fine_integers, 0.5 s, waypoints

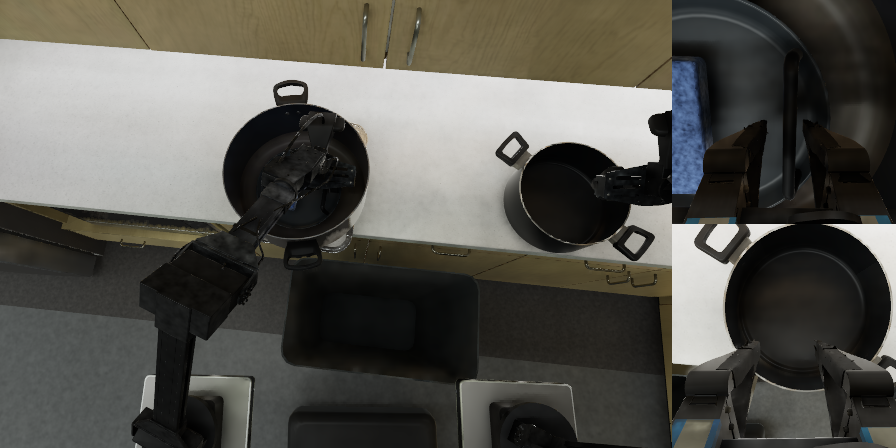R 440 -470 266, 42 0 -91, 0 -100 -1, 43. L 491 70 106, 14 -7 -99, -10 -99 6, 28. Camera 181 12 970, 25 3 -97, 1 -100 -3
44020,-47037,26641,-30614,99,-6814,4287,49076,7024,10642,30650,-1514,2213,2834

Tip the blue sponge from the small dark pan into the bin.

43249,-42005,26950,-30577,-81,-6215,4178,48969,6725,10746,30638,-1519,2232,0
